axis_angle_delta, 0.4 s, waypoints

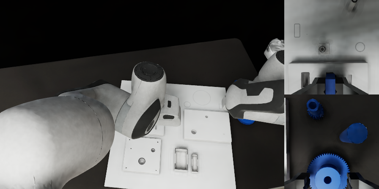R 463 -412 26, 0 0 -100, -27 -96 0, 49. L 483 -71 31, 0 0 -100, -27 -96 0, 11. Camera 143 7 765, 53 -9 -85, -18 -98 0

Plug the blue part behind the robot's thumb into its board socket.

right position: 0.0 0.0 0.0; gripper: 0.6
left position: -0.1 0.0 0.0; gripper: 2.4
